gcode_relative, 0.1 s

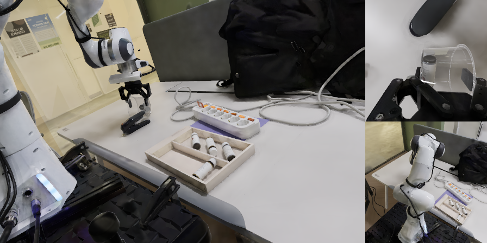R 513 354 64, -6 10 -99, -60 79 12, 77. Camera -19 -620 373, 56 73 -38, 68 -67 -29

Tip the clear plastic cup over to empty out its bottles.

G91 G1 X0.0 Y0.0 Z0.0 A0.0 B0.0 C0.0 S77.1
